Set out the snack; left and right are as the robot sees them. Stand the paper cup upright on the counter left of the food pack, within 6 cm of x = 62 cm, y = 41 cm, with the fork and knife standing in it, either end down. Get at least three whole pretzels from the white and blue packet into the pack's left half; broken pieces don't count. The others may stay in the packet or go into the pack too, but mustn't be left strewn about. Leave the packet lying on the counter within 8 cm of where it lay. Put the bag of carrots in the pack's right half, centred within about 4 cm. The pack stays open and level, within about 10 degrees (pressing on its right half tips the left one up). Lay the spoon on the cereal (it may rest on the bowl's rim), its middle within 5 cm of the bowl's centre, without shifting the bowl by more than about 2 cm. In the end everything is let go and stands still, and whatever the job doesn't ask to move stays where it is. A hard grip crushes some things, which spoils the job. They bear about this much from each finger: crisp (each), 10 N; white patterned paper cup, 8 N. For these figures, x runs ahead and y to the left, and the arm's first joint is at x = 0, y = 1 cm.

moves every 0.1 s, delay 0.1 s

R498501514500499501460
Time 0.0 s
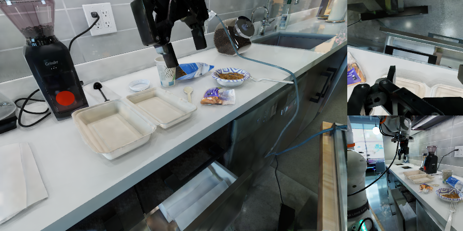C534 R505525327527596491438510422083e602433307

R497502528499498503460
R495503542499497504460
R494504552499497505462
R492504555499497505471
R492503540499497504479
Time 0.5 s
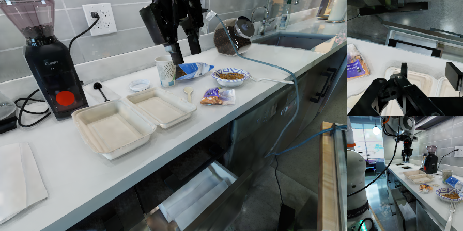C534 R505526337523597489438506421050e601433309

R491501540500496504488
R489501542500496504500
R489500548500495505500
R491500540500496503500
R491500543500497503500
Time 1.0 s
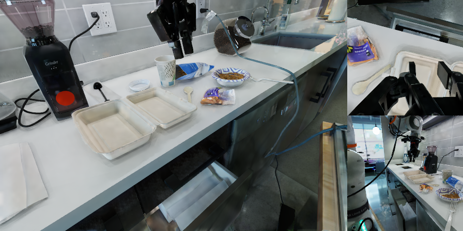C534 R504527351519598488441502419034e599434313

R489501545500496504500
R488501551500496505500
R490501541500496504500
R490501543500496503500
R489501545500496504500
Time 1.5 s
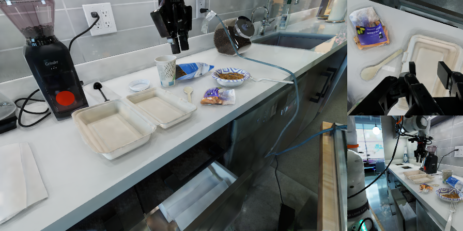C534 R502528366514598488443498418034e595435317

R488501550500496505500
R490500542500497504500
R490501543500497504500
R489501544500496504500
R487501549499496505500
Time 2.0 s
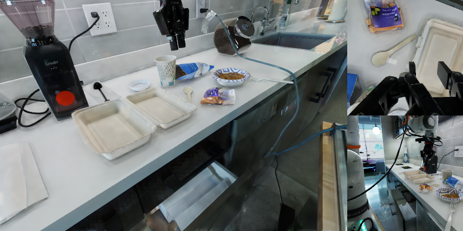C534 R501529379511599488446495416034e592437322

R489500540499497504500
R488501542499497505500
R487501544499497505500
R486501548498496506500
R487500539498497506500
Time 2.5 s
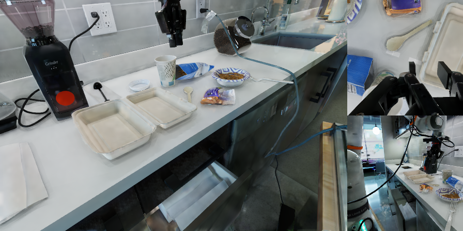C534 R499531395507599488449494414034e587440329

R487502540498497506500
R486503542498497506500
R485504548498497507500
R486503539498497506500
R487506539498497506500
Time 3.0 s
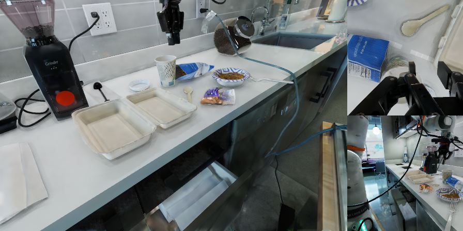C534 R498532409503599488453490412034e583445337

R487508537498497506500
R487508536498497506500
R488507534498498505500
R489506529499498505500
R489505523499498504500
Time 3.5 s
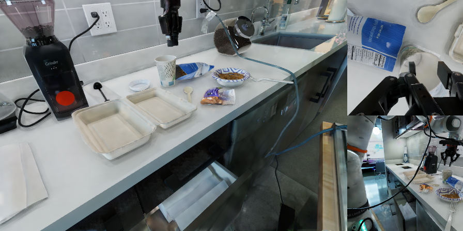C534 R496536421499599487456488411034e579451344

R490504518499498504500
R491502516499498504500
R492502515499499504500
R493502514499499504500
R493502514499499504500
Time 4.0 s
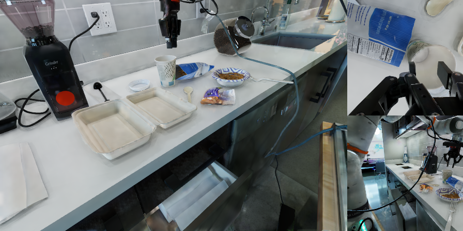C534 R495539426497599486457487411034e578454348

R493502514499499504500
R493501512499499504500
R493500510499499503500
R493499508499499503500
R493498506
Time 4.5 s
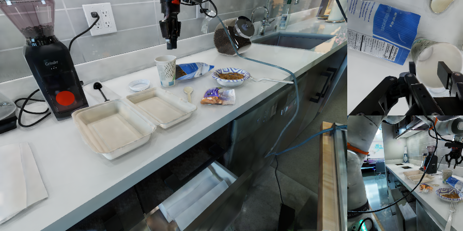C534 R495540428496599486458486410034e577456350

R494497505
R494497504
R496497504
R498498502
hold
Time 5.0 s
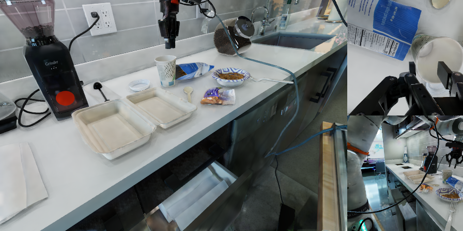C534 R493540430494599486459485410034e576457351

hold
hold
hold
hold
hold
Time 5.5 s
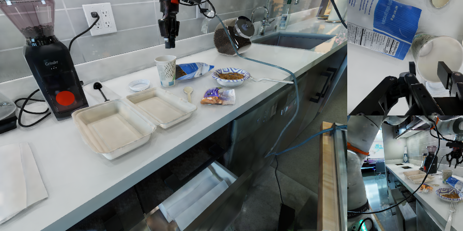C534 R493540430494599485459484410034e576457351

hold
R498509501
R497518504
R496529502
R495536501
R494535501
R496532499
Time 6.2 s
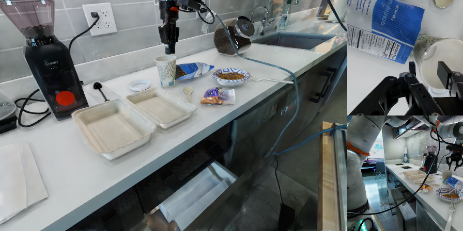C534 R493545430495599484459483410034e575459352

R497524498
R498518497
R499510497502500501474
R500506498502500501474
R500503498502500501477
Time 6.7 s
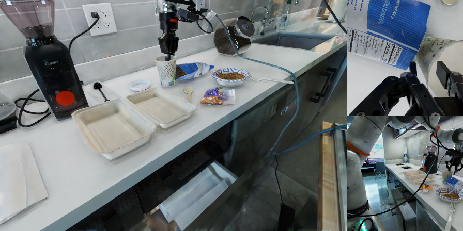C534 R491554429495598483459483411027e574462354

R500503499502500501486
R500503499502501501494
R500503499
R501502498
R502500497
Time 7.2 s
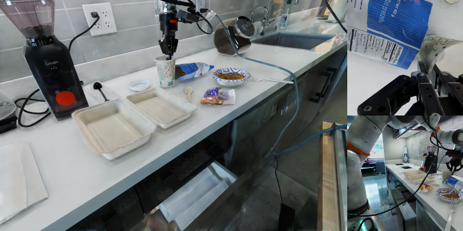C534 R491555430494599484459483410008e574462354

R502498497
R502496497
R502496498
R502498499
R501499500497500501500
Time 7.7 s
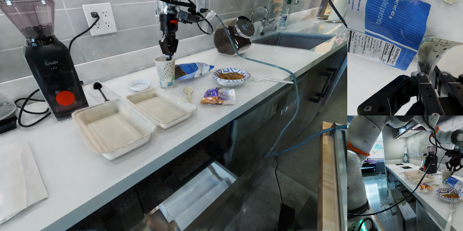C534 R491555429494599485459484410008e574460353

R500501500494500503500
R500501500491500504500
R501500500489499504500
R500488502486498505500
R497475504484498507500
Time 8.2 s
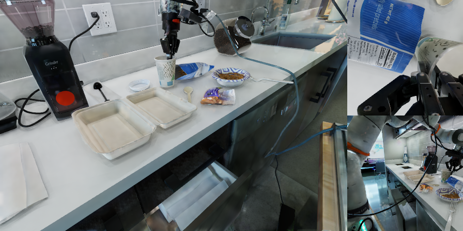C534 R492554427490597478458476413008e576460354

R495457507487498506500
R494445509491498504500
R494448509495498502500
R492455507497498501500
R493474506
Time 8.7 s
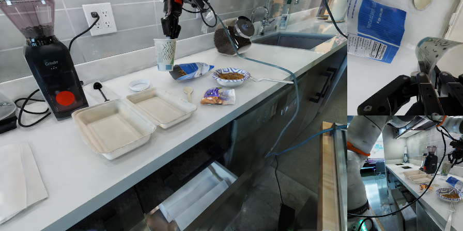C534 R493539427485593468460464415008e578461357

R495490505
R497501506
R497505506
R498505506
R498503506
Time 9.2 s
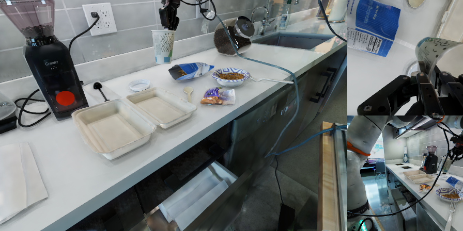C534 R492532427485593467462464415008e577462357

R497501507
R497497509
R497493509
R497490507
R498491504
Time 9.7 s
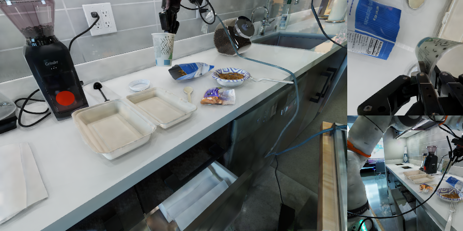C534 R491534428485592464461461417008e576466360

R499495501
hold
R502503499
R503503499
R502503499
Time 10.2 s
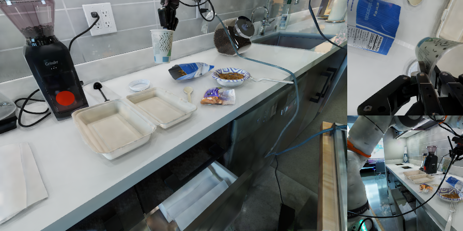C534 R491532429484592465461462416008e576466360

R502502499
R501502498
R501501498
hold
hold
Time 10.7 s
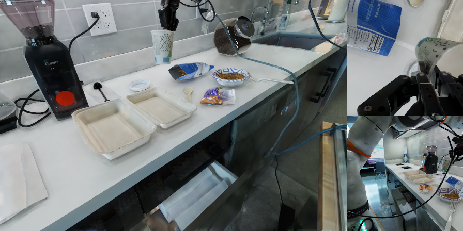C534 R491532429485593465461462416008e576466360

hold
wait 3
R494498487
R487497474
R488497475
R485496467
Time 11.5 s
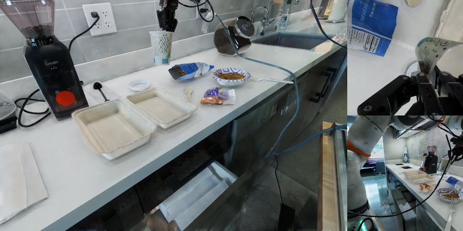C534 R489533426485593466462463416008e576464358

R484496464
R482497459
R485497466
R485497464
R484497463
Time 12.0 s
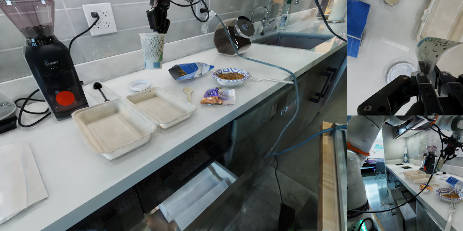C534 R482532413486593466462464415008e576458351

R481497459
R484497465
R483496464
R482495462498502502500
R479495459498502502500
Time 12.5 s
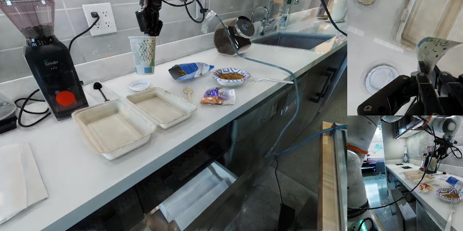C534 R476531400487593467462464415008e576454345

R482495465498502502500
R481495464498502502500
R480495462498502502500
R478495459497503502500
R481495465497503502500
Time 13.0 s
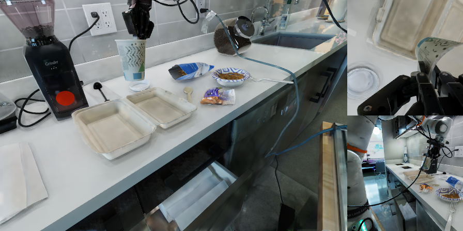C534 R470530387487594467462465414008e576451341

R480495464497502502500
R479494463497502502500
R477494459497502503500
R480494466497502503500
R479494464497503502500
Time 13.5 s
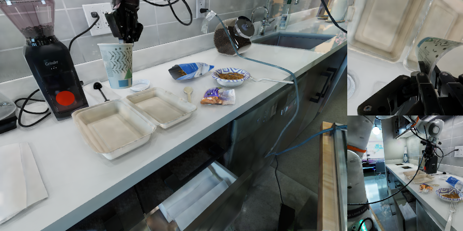C534 R463530372487594467462465414008e575449336

R479494463497503502500
R476494459497503502500
R480494466497502502500
R479494464497502502500
R479494464497502502500
